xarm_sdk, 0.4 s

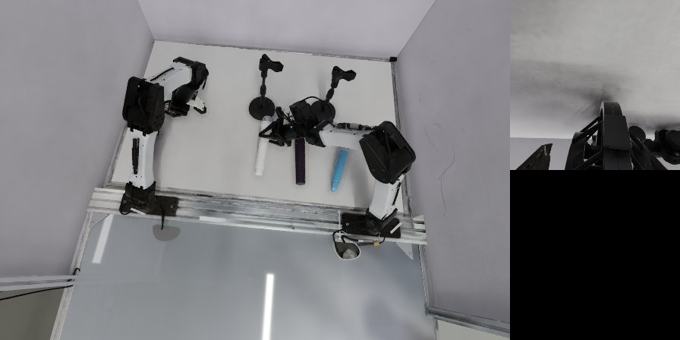R 285 7 79, 3 84 -55, 2 55 84, 34. L 399 379 42, -4 55 -84, -100 -8 -1, 67. Camera -195 9 986, 35 2 -94, 9 -100 1
right.set_servo_cartesian([285.1, 6.9, 79.0, 123.1, 0.1, 177.8])
right.set_gripper_position(305)
left.set_servo_cartesian([399.2, 379.5, 42.4, -179.6, 33.2, -85.5])
left.set_gripper_position(597)

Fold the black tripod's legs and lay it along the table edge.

right.set_gripper_position(0)
left.set_servo_cartesian([393.2, 383.8, 46.3, -182.3, 34.9, -88.3])
left.set_gripper_position(618)
